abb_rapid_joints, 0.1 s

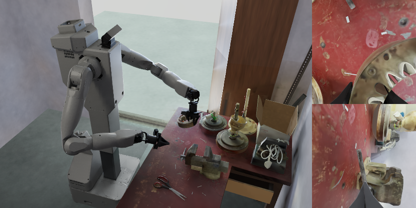R joints 2 -38 38 106 58 -24 5, 535 -123 75, 92 27 -28, 26 8 96, 0. L joints 50 33 -60 -80 -18 5 71, 665 68 134, 10 -37 -92, -85 45 -27, 34. Torso joints -240. Base. Camera 877 -1489 1365, -25 79 -56, 95 30 0
T_ROB_R: MoveAbsJ [2.3,-38.3,38.3,106.1,58.0,-24.0,4.5], vmax, fine, tool0;
T_ROB_R: g_MoveTo 0.0;
T_ROB_L: MoveAbsJ [49.9,32.7,-59.6,-79.5,-18.0,5.1,71.1], vmax, fine, tool0;
T_ROB_L: g_MoveTo 34.5;
Set_torso [-240.0];
Set_base [0.0,0.0,0.0];

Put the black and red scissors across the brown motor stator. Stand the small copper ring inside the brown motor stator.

T_ROB_L: MoveAbsJ [49.7,32.8,-59.8,-78.6,-17.7,4.0,71.2], vmax, fine, tool0;
T_ROB_L: g_MoveTo 0.0;
